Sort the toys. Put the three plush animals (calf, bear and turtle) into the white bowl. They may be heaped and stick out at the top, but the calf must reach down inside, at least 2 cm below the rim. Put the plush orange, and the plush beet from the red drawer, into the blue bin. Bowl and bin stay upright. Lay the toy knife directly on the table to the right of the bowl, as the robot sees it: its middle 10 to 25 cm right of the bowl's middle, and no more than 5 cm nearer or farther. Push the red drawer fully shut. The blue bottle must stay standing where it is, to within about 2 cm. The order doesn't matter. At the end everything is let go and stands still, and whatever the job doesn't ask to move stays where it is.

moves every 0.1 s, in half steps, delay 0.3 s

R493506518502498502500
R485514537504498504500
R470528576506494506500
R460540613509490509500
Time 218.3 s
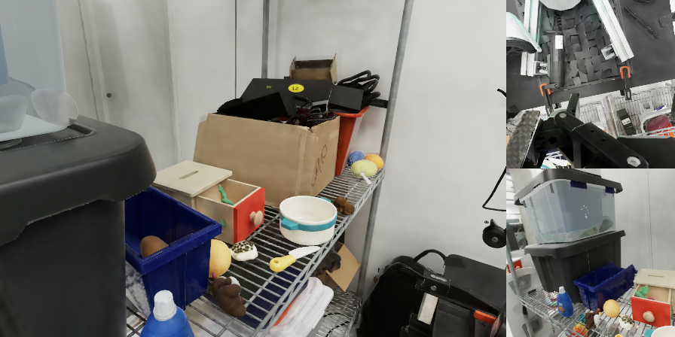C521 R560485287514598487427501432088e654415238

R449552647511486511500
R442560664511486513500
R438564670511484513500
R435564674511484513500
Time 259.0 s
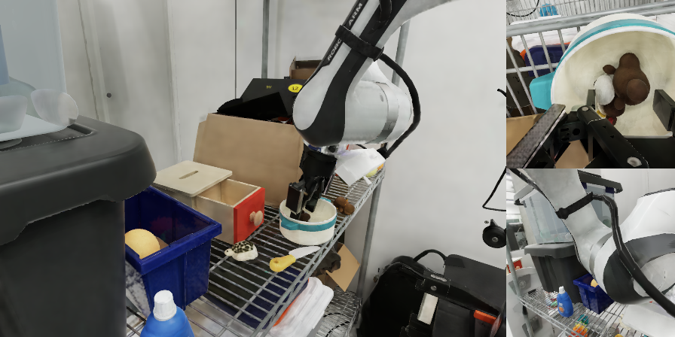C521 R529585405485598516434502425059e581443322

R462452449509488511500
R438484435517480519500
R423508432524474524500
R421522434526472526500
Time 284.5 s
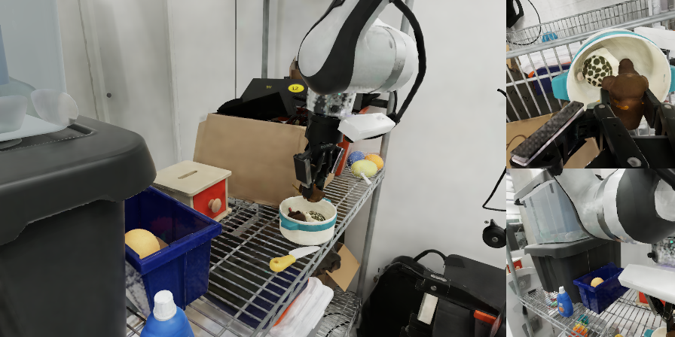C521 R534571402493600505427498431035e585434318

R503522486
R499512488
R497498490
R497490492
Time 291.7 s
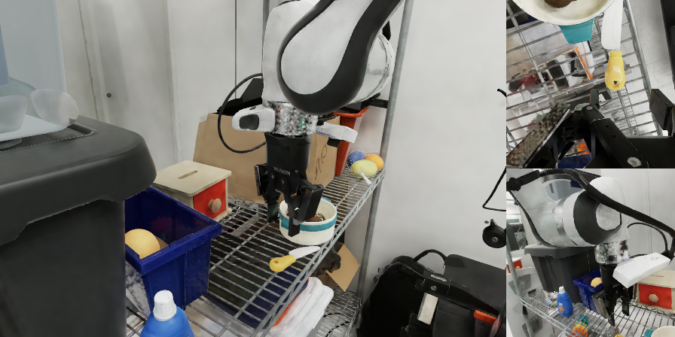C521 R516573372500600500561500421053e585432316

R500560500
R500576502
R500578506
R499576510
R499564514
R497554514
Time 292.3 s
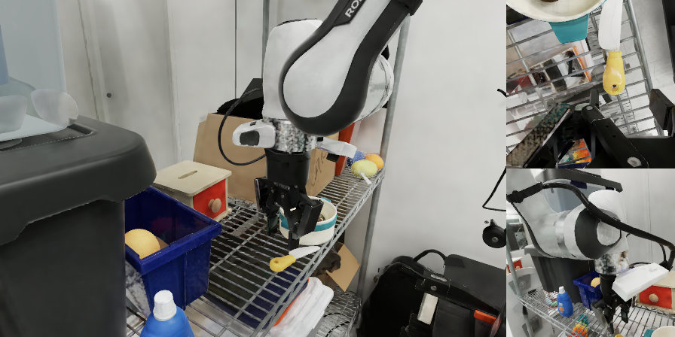C521 R516581370499600499561500421053e583436318

R497540514
R497528514
R499516514
R499508512
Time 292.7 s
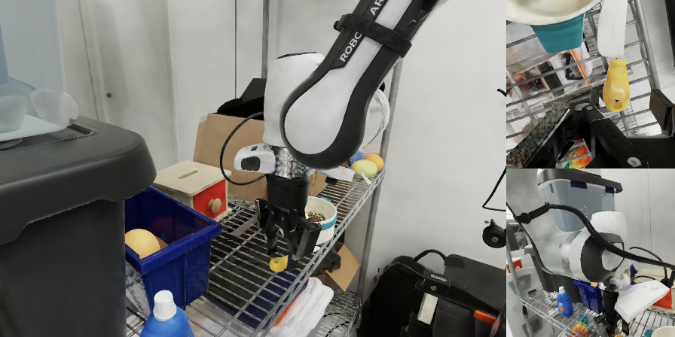C521 R516590370499600498561499421053e581442322

R501502512504500496460
R501500512504500496460
R501500510504500496460
R503500510504500496460
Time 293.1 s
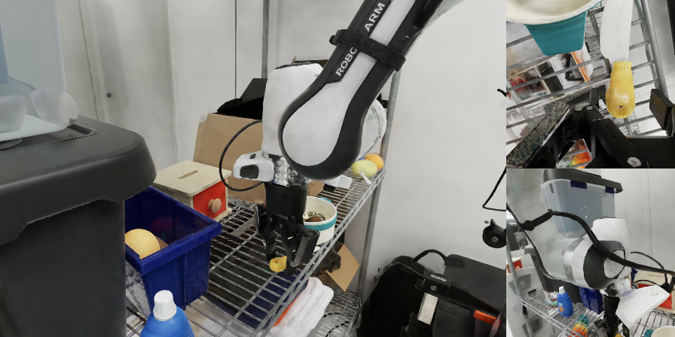C521 R515593370499600498561499421052e580444323

R503500508502500498467
R502500506502500498473
R502502502500500498473
R502502500500500500473
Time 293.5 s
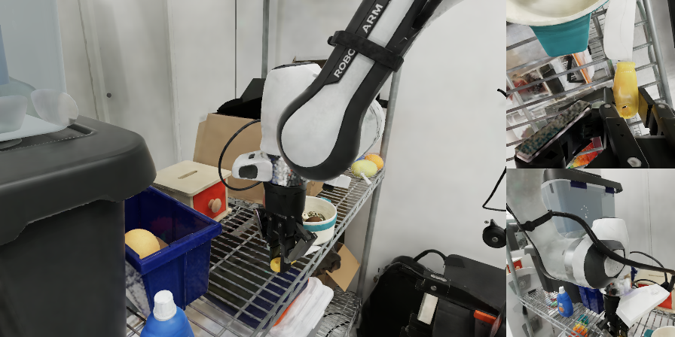C521 R515593371499600499561500421027e579444322

hold
hold
hold
hold
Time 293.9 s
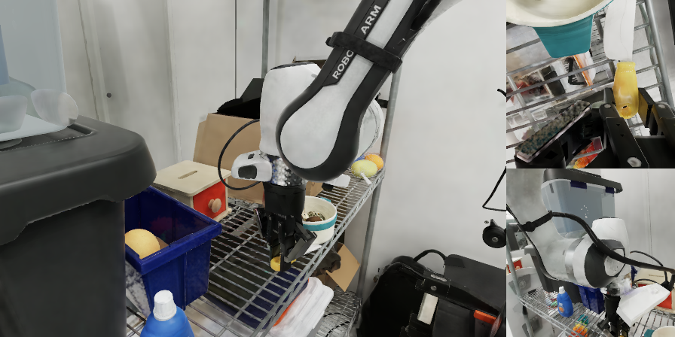C521 R515593372500600500561500421027e578444321

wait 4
R499498484
R496494468
R495484454
R494474439
R496436446
R501400458
R508362478
R519338489
R543352509498498498490
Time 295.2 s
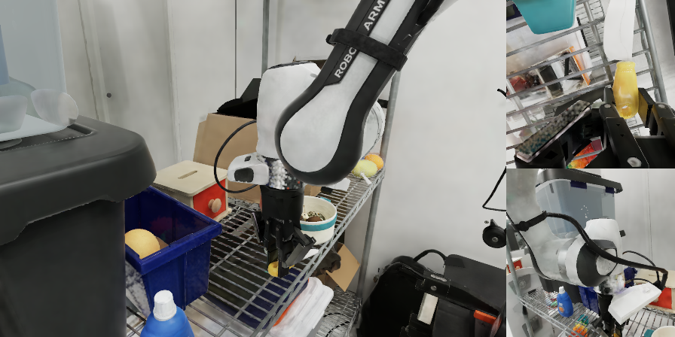C521 R514592367500600500561500421027e578442319

R564378527498492500490
R592422555498484502490
R609456576498480504490
R616476591500476504490
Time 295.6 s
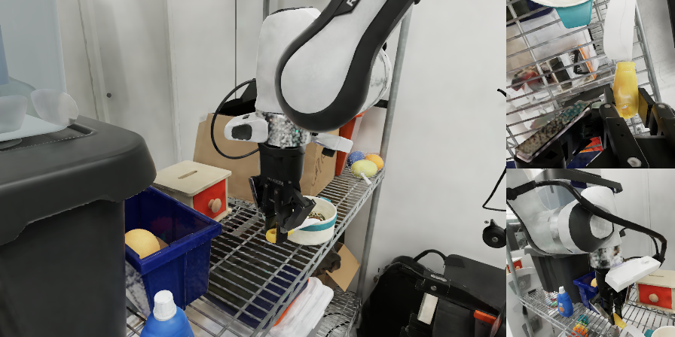C521 R514574370499600503561503421027e584432315

R611484598500476506490
R601484602501474510490
R591486605503474512490
R584488612503474512490
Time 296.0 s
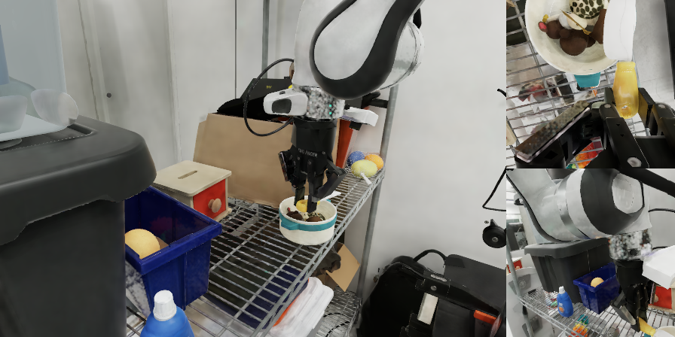C521 R530568385498600505567505426027e593428317

R580492618503474512490
R574494618503474512490
R570496615503474514490
R553504600501476512490
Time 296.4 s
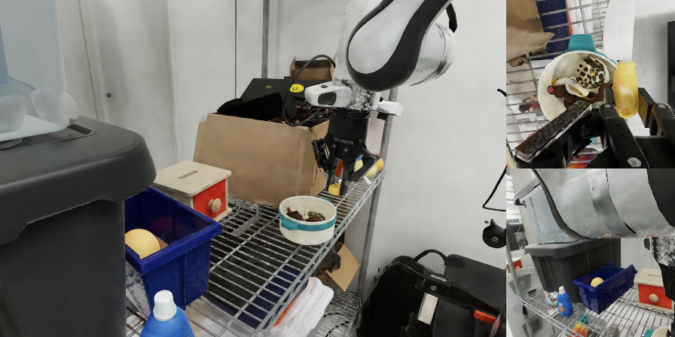C521 R548567402495600507574508433027e602429322

R538510585501478512490
R513526563499484510490
R495540546497488508490
R478554532495492508490
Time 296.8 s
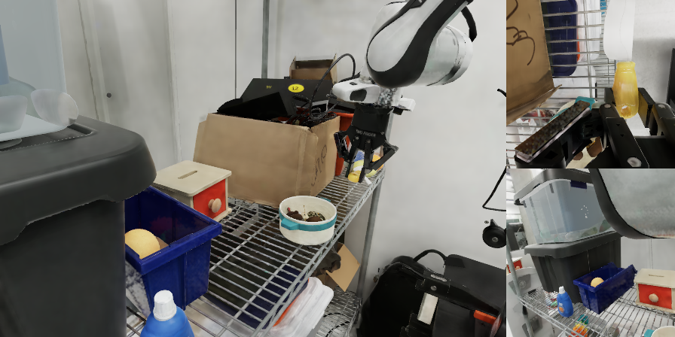C521 R562567419491599510580513442027e610434328

R468562524496492506490
R466566522498494506490
R464566521500494504490
R466562524502494502490
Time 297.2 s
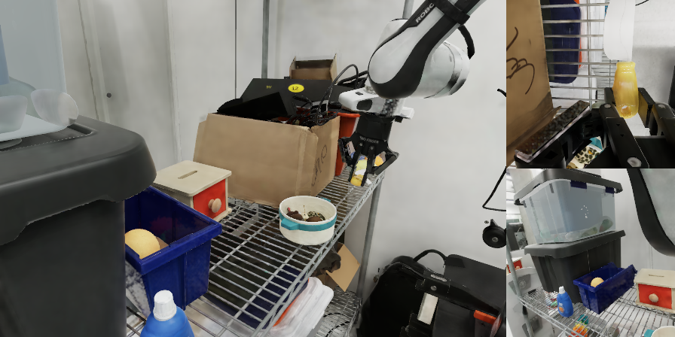C521 R565574425489599509582514445027e612441333

R472558524502494502490
R476548524502494500490
R480540525504494500490
R484528525504494500490
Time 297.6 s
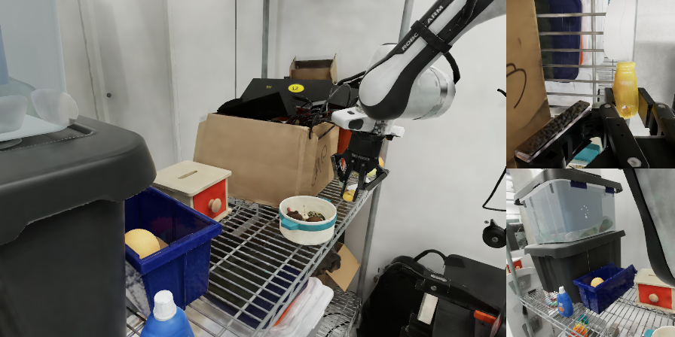C521 R561585426487599507582515445027e611449338

R488518521504494500490
R491506519504494500490
R493498518504494498490
R500500500500500500490
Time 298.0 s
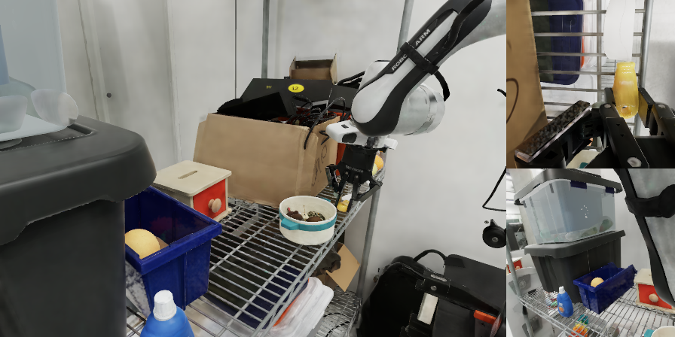C521 R559592427487599507582515445027e609455340

hold
hold
hold
R500500498500500500514
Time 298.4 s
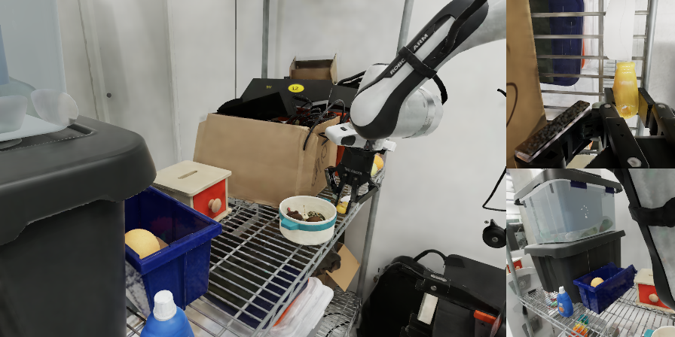C521 R559593427487599507582515445027e609457341

R500500498500500500514
R500500498500500500514
R500500498500500500509
hold
hold
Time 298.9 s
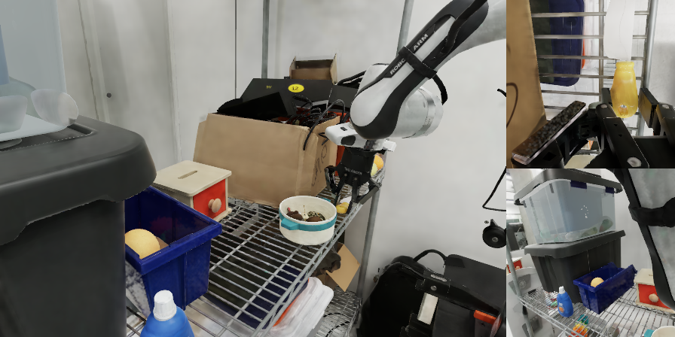C521 R559593427487599507582515445037e609457341

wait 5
R500478498
R502458498
R504416494
R509378489
R508346469
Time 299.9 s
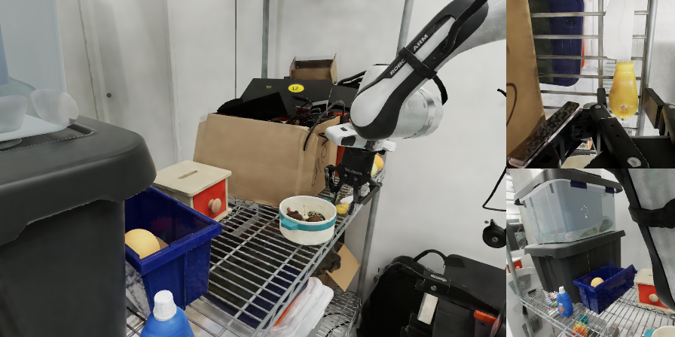C521 R559593428487599507582515445041e609456341

R510328449
R509324426494500496500
R508328410494500496500
R509348408494502496500
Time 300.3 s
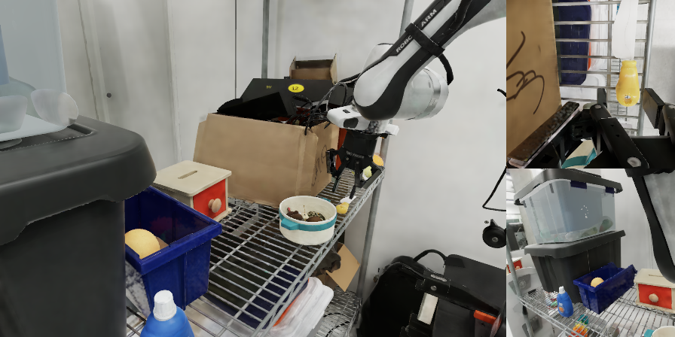C521 R559580429486599510582517445041e611448337

R508368410494502496500
R511400425494502496500
R510426439494500498500
R509454455494500500500
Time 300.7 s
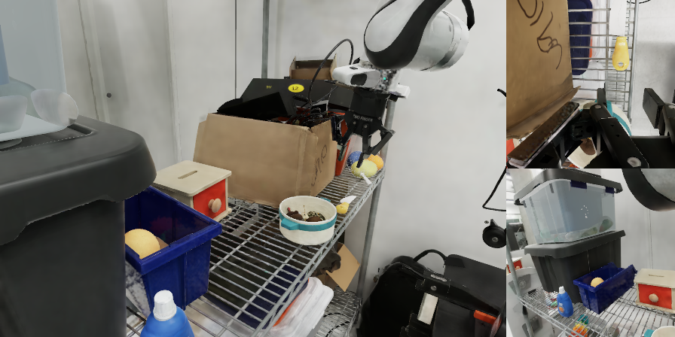C521 R559558423487599511582517445041e613432327

R506472466494500500500
R506482474494500500500
R501486480494500500500
R501484482494500502500
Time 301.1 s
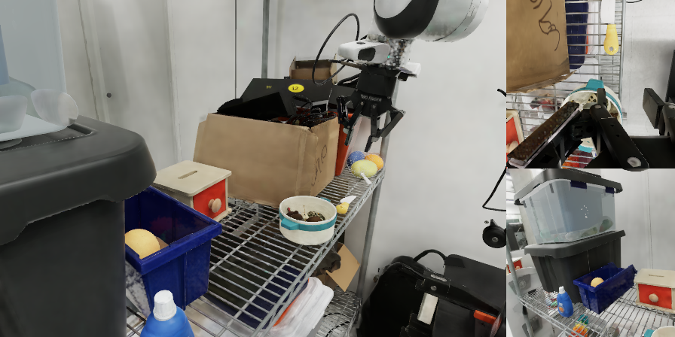C521 R560548417489599511582515445041e613424320

R499484484
R499484486
R501486490
R500492494
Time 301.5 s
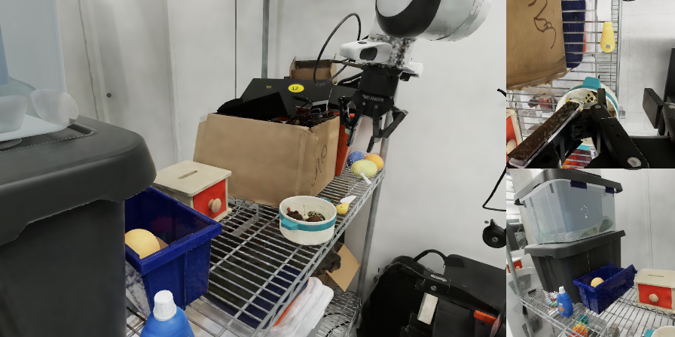C521 R560548416489599510582515445041e613423319

R500498496
hold
R500504502
R500504502
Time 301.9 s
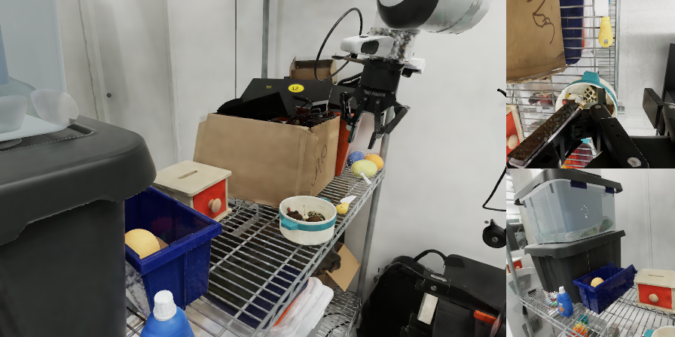C521 R560546414489599508582514444041e614422317

R500502504
R500502504
R498502504
R498502504
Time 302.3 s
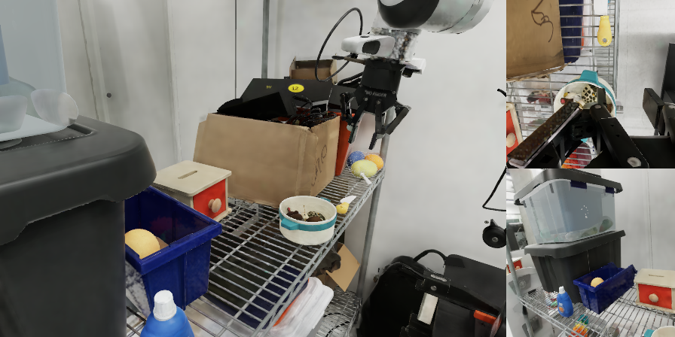C521 R560546414489599508582514445041e614422317

R498502504
R498502504
R498502504
R498502504
